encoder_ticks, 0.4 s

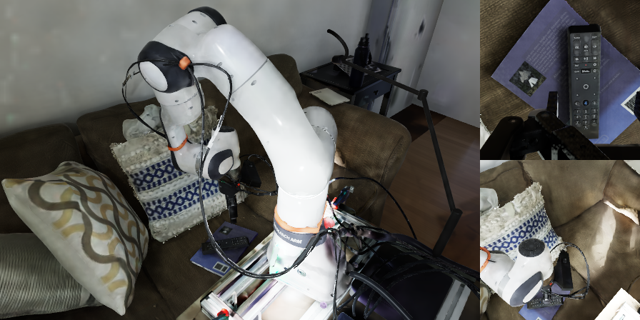R joints 27 44 -24 -143 86 162 -131, 94 320 310, -1 -10 -99, -62 -78 9, 68. Camera -522 -296 1158, 60 56 -57, 69 -73 0
2351,2554,1771,426,3027,3892,559,68

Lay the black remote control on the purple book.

done
